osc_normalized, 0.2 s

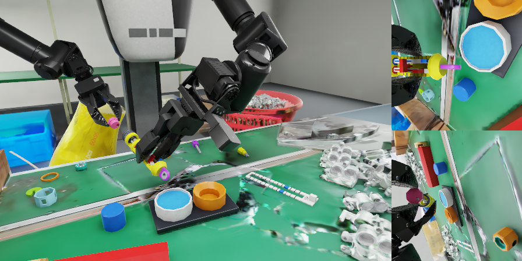R 162 -167 167, 83 25 -50, -8 94 34, 27. L 327 -118 109, -35 -55 -76, 38 -83 42, 33. Camera 835 -222 366, -85 39 -34, 42 91 -2

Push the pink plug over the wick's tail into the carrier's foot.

[0.026, 0.023, 0.000, -0.008, -0.068, 0.060, 0.75, 0.000, 0.000, 0.000, 0.000, 0.000, 0.000, 0.64]
